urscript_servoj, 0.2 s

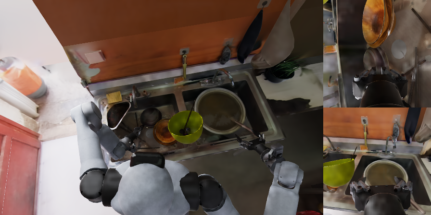R joints -131 51 109 121 50 -35 -54, 297 -462 416, 77 28 -58, 35 -94 2, 90. L joints 160 66 -43 -104 -38 24 -67, 426 111 87, 73 -44 -52, -45 26 -85, 16. Camera -19 -43 1409, 41 2 -91, 3 -100 -1
servoj([-2.2847, 0.8846, 1.9027, 2.1179, 0.8797, -0.6032, -0.9401]) # right
rq_move(0) # right
servoj([2.8007, 1.1522, -0.7536, -1.8091, -0.6674, 0.4253, -1.1681]) # left
rq_move(211) # left

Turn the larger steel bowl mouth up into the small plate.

servoj([2.8088, 1.1432, -0.7526, -1.7950, -0.6646, 0.4221, -1.1704]) # left
rq_move(209) # left
